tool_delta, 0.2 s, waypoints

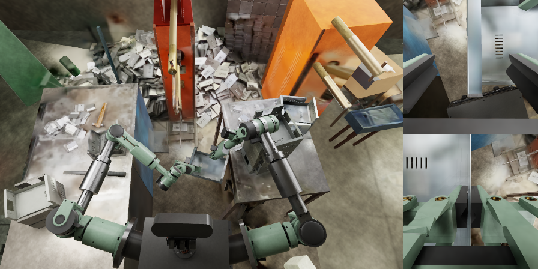R 72 1349 606, -38 92 12, 28 -1 96, 3. L -61 1297 518, 14 89 44, 96 -1 -28, 75. Camera 1385, 1 87 49, 100 -1 0

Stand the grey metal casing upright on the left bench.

R500500500500500500497 L502501499500500501499
